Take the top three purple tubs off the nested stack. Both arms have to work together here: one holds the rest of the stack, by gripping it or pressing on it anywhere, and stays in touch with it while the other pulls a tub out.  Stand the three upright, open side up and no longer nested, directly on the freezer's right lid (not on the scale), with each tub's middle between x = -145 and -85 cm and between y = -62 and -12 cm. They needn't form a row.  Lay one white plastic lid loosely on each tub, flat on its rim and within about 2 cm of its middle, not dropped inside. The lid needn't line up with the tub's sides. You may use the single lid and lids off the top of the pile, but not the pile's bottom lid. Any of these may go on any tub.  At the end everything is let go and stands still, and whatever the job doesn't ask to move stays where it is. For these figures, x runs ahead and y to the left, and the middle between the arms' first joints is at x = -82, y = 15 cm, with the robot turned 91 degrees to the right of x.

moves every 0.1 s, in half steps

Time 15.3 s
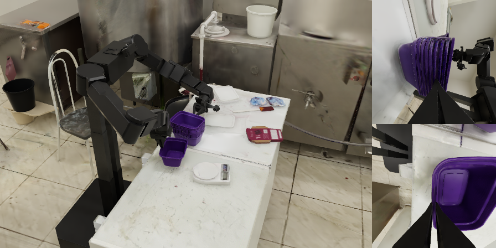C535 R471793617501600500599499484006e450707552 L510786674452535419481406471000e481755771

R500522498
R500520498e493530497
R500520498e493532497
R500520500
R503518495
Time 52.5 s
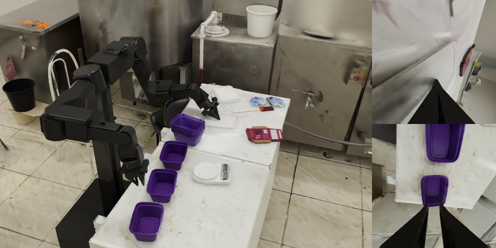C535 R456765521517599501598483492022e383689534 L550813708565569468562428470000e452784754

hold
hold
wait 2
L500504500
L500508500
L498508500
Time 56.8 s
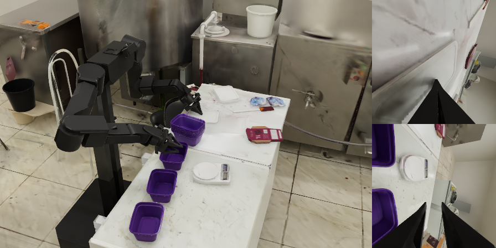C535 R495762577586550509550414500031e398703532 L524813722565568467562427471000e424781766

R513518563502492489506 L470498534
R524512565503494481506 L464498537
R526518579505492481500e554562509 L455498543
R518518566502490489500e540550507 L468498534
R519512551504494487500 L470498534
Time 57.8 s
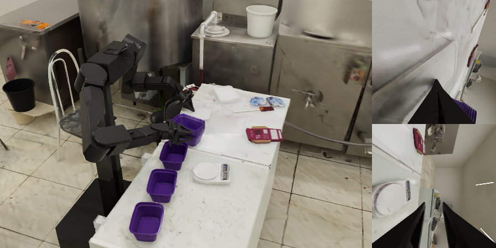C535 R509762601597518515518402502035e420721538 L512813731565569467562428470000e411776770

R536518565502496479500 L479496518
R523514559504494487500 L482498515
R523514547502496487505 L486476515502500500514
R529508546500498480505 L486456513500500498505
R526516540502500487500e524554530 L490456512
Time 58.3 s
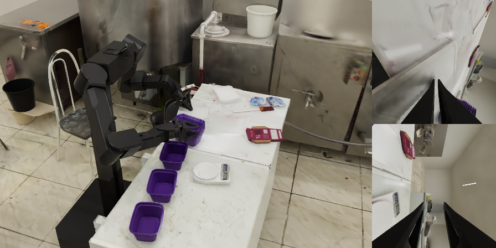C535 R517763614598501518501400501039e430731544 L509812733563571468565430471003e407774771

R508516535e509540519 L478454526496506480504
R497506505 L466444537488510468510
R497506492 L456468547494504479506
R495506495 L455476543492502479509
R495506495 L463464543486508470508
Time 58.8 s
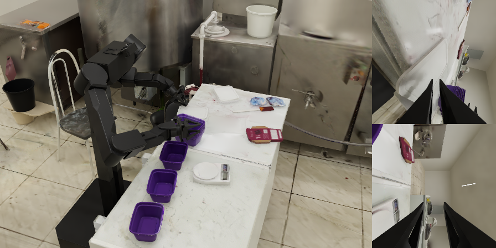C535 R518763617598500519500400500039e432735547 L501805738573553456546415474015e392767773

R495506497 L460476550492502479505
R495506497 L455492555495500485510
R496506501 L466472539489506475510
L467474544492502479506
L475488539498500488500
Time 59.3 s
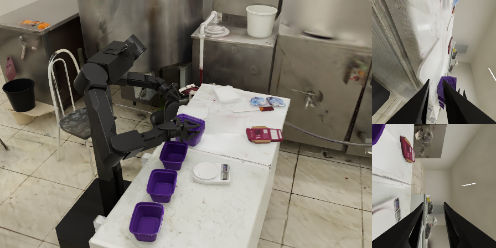C535 R517764617598500519500400500039e432736547 L490804747577538449533407481026e379761770

L483482528498500488508
L488474524497502484508e483498487
L486476525498502486500e483498485
L490480524498500490500
L496476521500500490500
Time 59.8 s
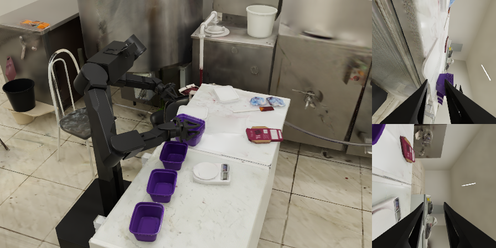C535 R517764617598500519500400500039e432736547 L486803750578530446526405485033e376761767

L495474519502502487500
L491476520500502488500
L491478520498500490500
L497480517501500494500e491504485
L502480512503500493500e494506487
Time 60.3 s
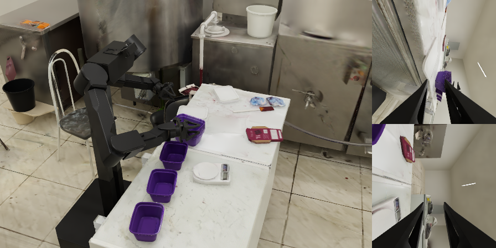C535 R517764617598500519500400500039e432736547 L483803752578527444523404487033e375760765

L510476508504498491500
L513476504504500491500
L513474504504502491500
L513474504503502491500
L513476502503500493500
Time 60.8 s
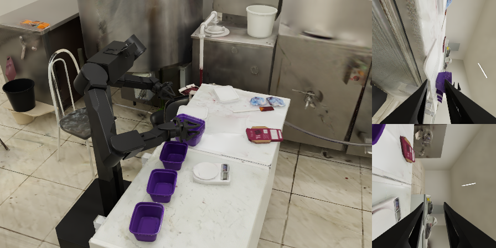C535 R517764617598500519500400500039e432736547 L482802754579527445523404486033e374760764

L510482500
L508484497
L506492497
L504496499
hold
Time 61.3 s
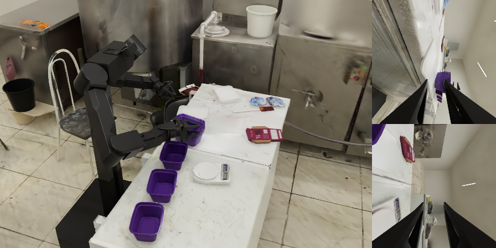C535 R517764617598500519500400500039e432736547 L483801753579525445521403486033e374761764

hold
hold
L508522490
L519544480
L526562473
L517572472497500507500
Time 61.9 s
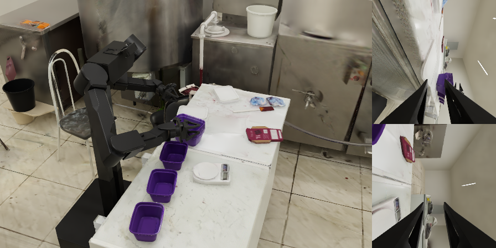C535 R517764617598500519500400500039e432736547 L488804751580524445517403483033e378765763

L505558483497500507500
L503550485495500505500
L503550485497498507500
L502544487497498507500
L494528489497500505500
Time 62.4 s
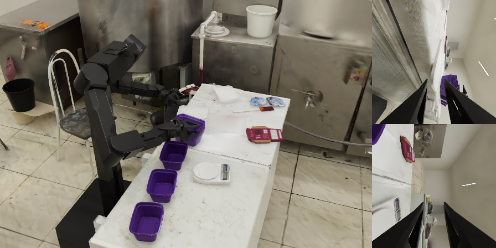C535 R517764617598500519500400500039e432736547 L492812748580524445518403484033e383770761

L489522496
L496518491
L503518485
L509516480
L509514480
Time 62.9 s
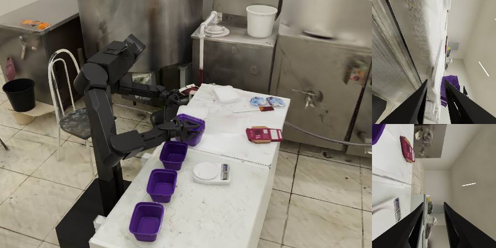C535 R517764617598500519500400500039e432736547 L493813747580524445518403484033e384771761

L505512483
L505512485
L505512485
L507510482
L501510486498500502494
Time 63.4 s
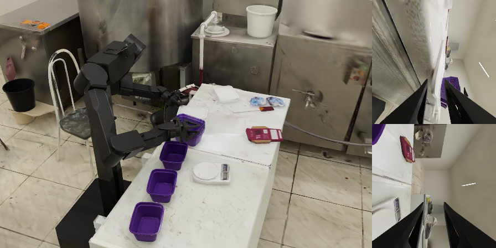C535 R517764617598500519500400500039e432736547 L496813745580525445519403484033e386773760

L498508488498502502494
L496508489498502502488
L496508491498502502488
L496508491498502502488
L496508491498502502494
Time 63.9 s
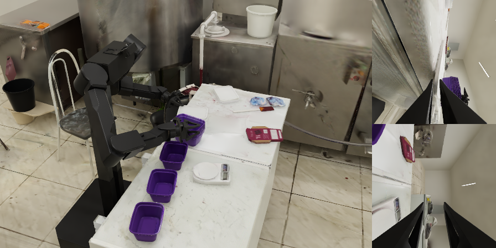C535 R517764617598500519500400500039e432736547 L496814745580525445519403485012e386773760

L497508492
L497506496
L498504498
hold
L498502500500500500495
L500502500500500500495
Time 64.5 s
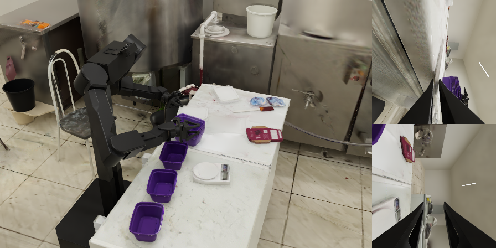C535 R517764617598500519500400500039e432736547 L496814744580524445519403485010e386773760

L500502500500498502494
L498504500500498502495
L496504499500500502495
L496504501500500502504
L496504501
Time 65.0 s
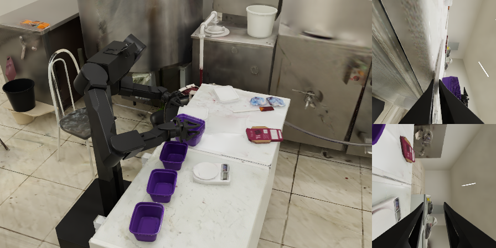C535 R517764617598500519500400500039e432736547 L496813744580524445519403485010e386773760

L496504501
L496504501
L498504500
hold
L498504500
hold
R502500502500506498500 L500476500494500491500
R505500505500514498500 L502450498487500484500
R504500511502508500500 L510430486487502484500
R504496520 L518420476493508485500
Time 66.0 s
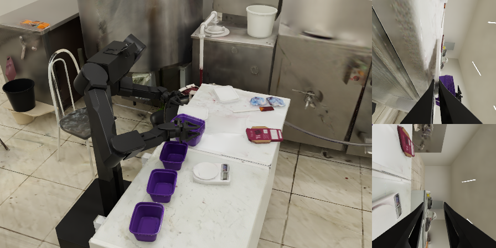C535 R518765615599500511500400501039e432737547 L496808741580517442516402492007e385773759

R502494514 L523406469497510482504
R502496510 L522410466497512484500
R502496510 L522406462497512484504
R502496510 L524406461499514484500
R501496508 L521422470499512484500
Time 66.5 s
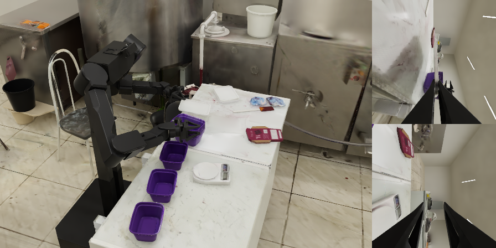C535 R518764616599500512500400500039e432737548 L499794733576510436510401495006e386773760

R501498506 L521426468498512486500e519508505
L524424461496512489500e525512502
L533402456496512480500
L524414465496510480500
L524428463499512484500
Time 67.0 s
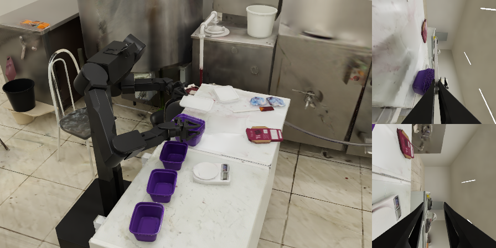C535 R518764616599500512500400500039e433737548 L503783725572506431507400498006e391775760

L528434450498514488500
L533420437497518484500e557526500
L524428453497514484500e544522494
L526442453499510484500
L526458440498512490500
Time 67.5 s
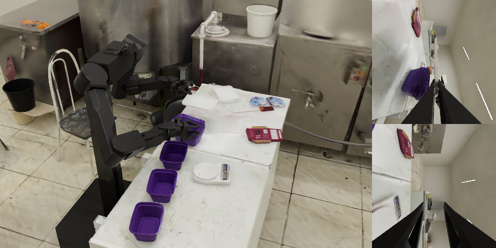C535 R518764616599500512500400500039e433737548 L508775713566503425505400500006e400780759

L531450425498516488500
L525450449499512486500
L522460451500512488500
L527472444501512494500
L534468429501516492500
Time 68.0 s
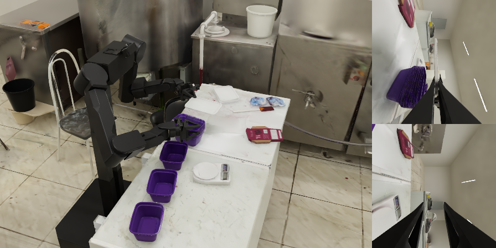C535 R518764616599500512500400500039e433737548 L513772700559501419504400501006e410784757

L528470452502512489500
L527476457501510492500
L532486450501510496500
L537480434499514494500
L529478456499510492500
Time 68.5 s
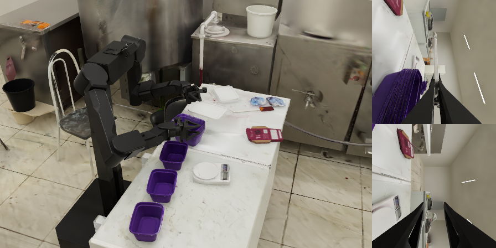C535 R518764616599500512500400500039e433737548 L520768685551500414501400501006e425788753

L527486459501510496500
L532490450501510496500
L537480432499512494500e573508465
L529480456499508494500e552506470
L526484455497508496500
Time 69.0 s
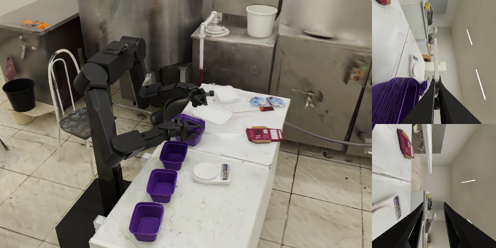C535 R518764616599500512500400500039e433737548 L527767672544501410500400499006e439790746

L529488444497510496500
L536482429497514496500
L526482451497510496500
L526486455497508496500
L529490448497510496500
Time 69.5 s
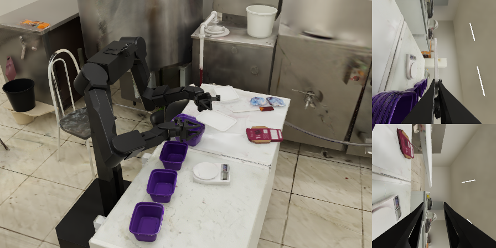C535 R518764616599500512500400500039e433737548 L533767659536501407501400499006e451789740

L536484429495512497500
L530480450497508496500
L526486453498508498500
L528490450499510496500
L531486444497510496500
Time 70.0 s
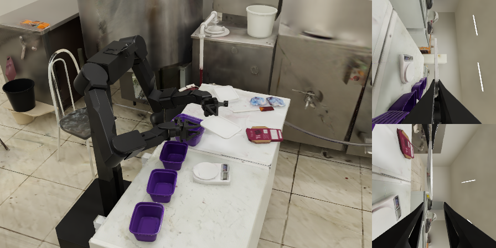C535 R518764616599500512500400500039e433737548 L539766645528501404500400499006e462787731

L528482452497508496500
L518490476
L515490481498504498500
L515488481
L516484477497504496500
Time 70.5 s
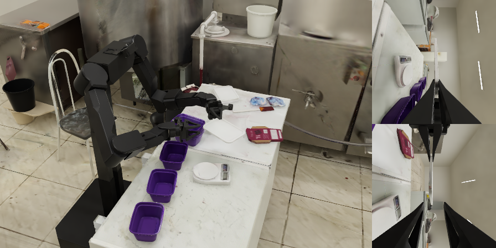C535 R518764616599500512500400500039e433737548 L542766638524501403501400499006e468785726

L513482479497504494500
L512486486
L512486488497502496500
L512484486
L512482488497502496500
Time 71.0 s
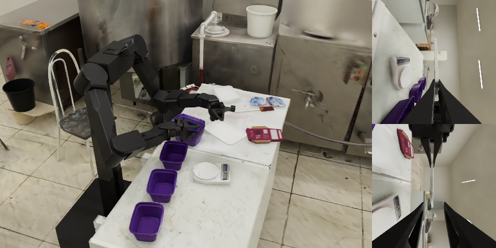C535 R518764616599500512500400500039e433737548 L544766634522501403501400499006e471784723

L508484490
L508486497
L506486499
L504484501
L504482501
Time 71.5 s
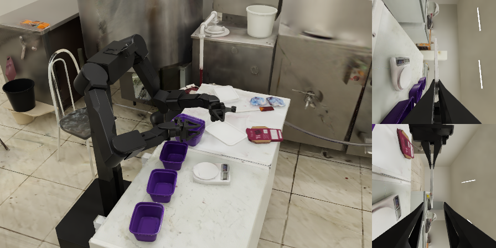C535 R518764616599500512500400500039e433737548 L545766633522501402501400499006e472784723

L504482501
L504486501
L502492502
L502496502
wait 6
R514500501500498500500
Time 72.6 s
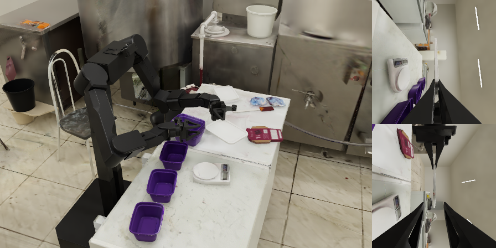C535 R518764616599500513500400500039e433737548 L545764633522500402499400500006e473783722

R527502505498496500500
R535504502498496500500
R530498497
R525494491
R521496494
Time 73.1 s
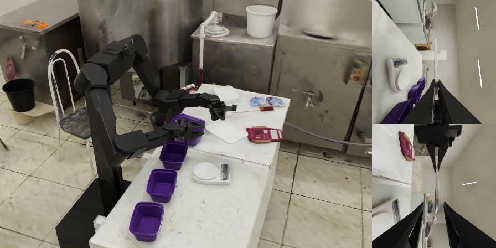C535 R523766618599501516501400501039e436738550 L545764633522500402499400500006e473783722

R522494498
R524494498
R524494496
R522492496
R513494496500502500494
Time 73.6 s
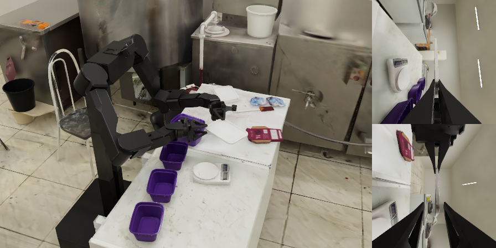C535 R526766618599501516501400500039e438738551 L545764633522500402499400500006e473783722

R509494494500502500494
R507494495500500498488
R506494497500500498488
R507494495498502498488
R505494495498502498488
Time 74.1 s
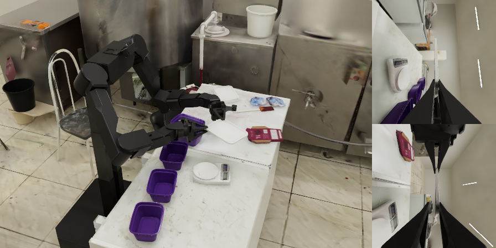C535 R527766618599501516501400500020e438738551 L545764633522500402499400500006e473783722

R504494497500500498489
R502498498500500500492
R502504498500500500495
R502504498498500502495
R502504498498502502495
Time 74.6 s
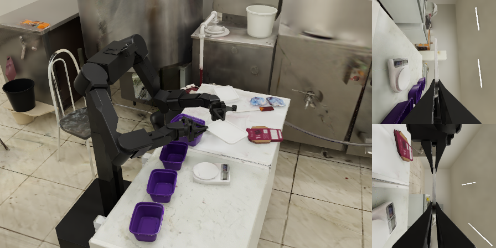C535 R527764618599500516500400500007e438737551 L545764633522500402499400500006e473783722

R500504498500500500495
R500502498500500500504
R500504498
hold
hold
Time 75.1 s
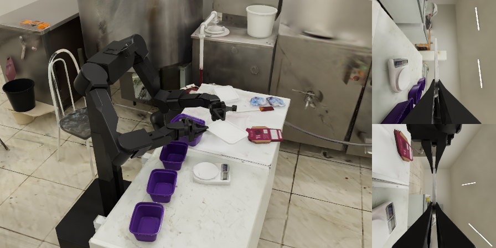C535 R527764618599500517500400500007e439737551 L546764633522500402499400500006e473783722

L498500500500502500516
L498500500500502500516
L502500502500500500512
R496498503
R497498505
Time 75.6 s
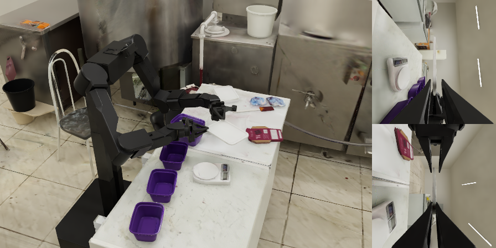C535 R528765618599500516500400501007e438737551 L545764633521500402499400500021e473783723

R497498505
R498498502
L495500527
R498498502 L490502557
R483502485 L502512581505490503500
R471508465500504500500 L517524593507482507500
R463508454 L516522578507484507500
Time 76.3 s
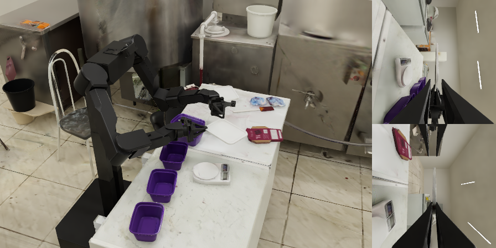C535 R525764615599499515499400500007e436736549 L546764644525502403502400498022e471784730

R454518449 L519522570507484507500
R448518448500504502500 L525524573507480507500
R443520443 L528530576510480508500
R457518463 L516526556507486507500
R458516461499502504500 L516524554507486507494
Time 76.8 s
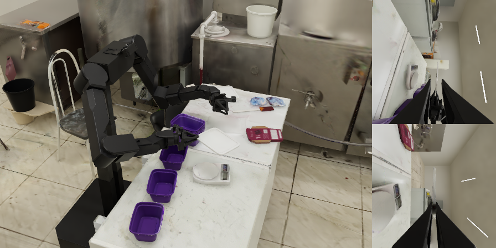C535 R515766602599499511499400500007e423734542 L553768658538508408508400494021e469784736

R455512455500502502500 L519526562508482509494
R444516447500504502500e431496478 L526530577510480508500
R457522453498506502500e444500484 L517524562509486506500
R460514458 L519526558509486506500
R459504453500502500500 L521530561510482508500
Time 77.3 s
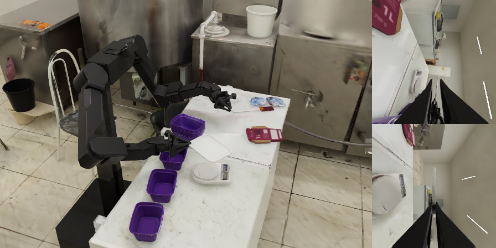C535 R506768592599499510499400499007e412732538 L559771669548515414514401491016e468783740

R449514442 L528534574510478510500
R456516449498506502500 L519532562509484506500
R462516456 L519532560510486508500
R457514455500502500500 L522540565510482512500
R449522440499506504500 L529542580510478512500e493500516
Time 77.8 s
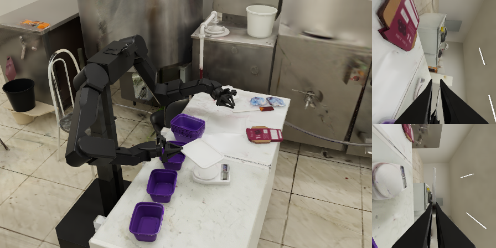C535 R496769581600497508498400498007e402728536 L565774682559523423521403487016e467782743

R457524441495508505500 L520532564508484509500
R458522449497506505500 L521532559508484509494
R456520447 L524536565510482510494
R446524439499504504500 L531538582510480512500
R456526439495508507500e457488498 L522528565508484509500
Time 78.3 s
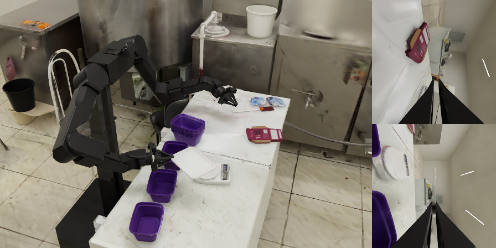C535 R486771569600499505499400500007e393723534 L571780695567531432529405485009e467781746

R458524447497508505500e461490499 L523526561508484509500
R458512445500506500500 L527526562508482509500
R451516434498506502500 L534528577510478510500
R458516438497508505500 L526518564507484507500
R459520444497508505500 L525516561507486507500
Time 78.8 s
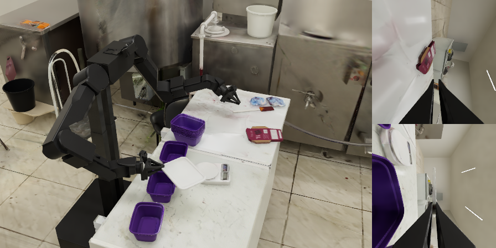C535 R477773557600498501498400499007e386719534 L577785707573538443536408485009e469779748

R454518447 L528522566510482508500
R444526437499506504500 L535524579510478510500
R453524441495508507500 L525518562508484509500
R456520447495506507500 L523520561508484509500
R454516447 L526524566508482509500
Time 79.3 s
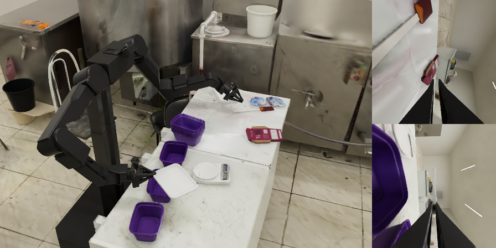C535 R468775547600498499498400498007e382717534 L583788719577546456544411484009e473777749

R443522431497506505500 L530526578508480511500
R453522443495508505500 L524518565507484507500
R457518451497506505500 L524518563507484507500
R452516448 L524526565508482511500
R441520431497506505500 L530526576508478511500
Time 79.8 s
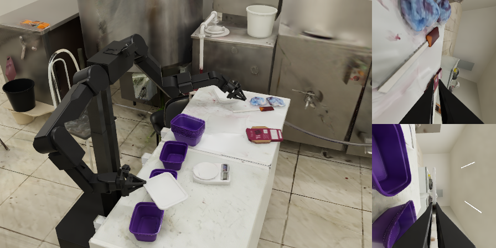C535 R458777535600497496497400498007e380716534 L590793732579553469551415486009e477773751

R452518446495506507500 L522516563505484507500
R455518451495504505500 L515520560505486507495
R455514451498504502500 L511526563508484509495
R452522448497506507500 L512524565506484509495
R460518460497504505500 L510516557505488507500
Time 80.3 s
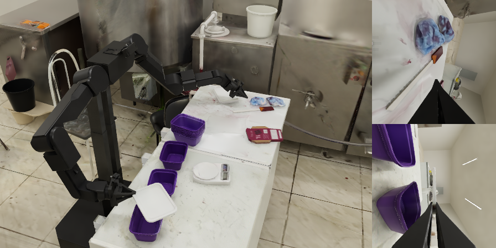C535 R449780523600499493499400498007e378716534 L594796743579558481557418488000e481770752

R470510469496502503500 L506512544503492506500
R480518479e491512504 L494512536503494504500
R485524486e492518503 L487514531502496502504
R489522486 L483514531
R494522491 L483514531
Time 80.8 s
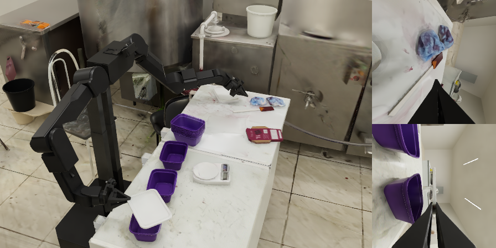C535 R445783519600500492500400500007e377718534 L595797748580558483557419490000e482768753

R495522495 L480518534
R493518493498502502500 L481516530
R492518491 L483512528
R493518493 L482512526
R495516495 L485508521
